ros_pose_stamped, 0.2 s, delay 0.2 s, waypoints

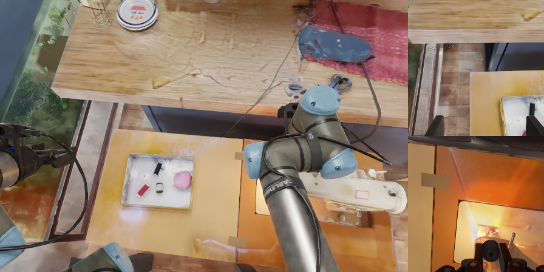R 464 -319 182, -12 -2 -99, 15 -99 0, 20. L 384 320 350, 54 -2 -84, -3 -100 0, 87. Camera 220 -114 985, 34 8 -94, 10 -99 -4
right_pose: {position: {x: 0.4644, y: -0.3189, z: 0.1820}, orientation: {x: 0.995, y: 0.076, z: -0.061, w: 0.003}}
right_gripper: {position: 0.0202}
left_pose: {position: {x: 0.3842, y: 0.3199, z: 0.3504}, orientation: {x: 0.960, y: -0.015, z: 0.279, w: 0.006}}
left_gripper: {position: 0.0872}

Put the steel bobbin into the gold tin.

right_pose: {position: {x: 0.4252, y: -0.2015, z: 0.1583}, orientation: {x: 0.998, y: 0.044, z: -0.052, w: 0.001}}
right_gripper: {position: 0.0001}
left_pose: {position: {x: 0.3841, y: 0.3197, z: 0.3504}, orientation: {x: 0.960, y: -0.014, z: 0.279, w: 0.006}}
left_gripper: {position: 0.0876}
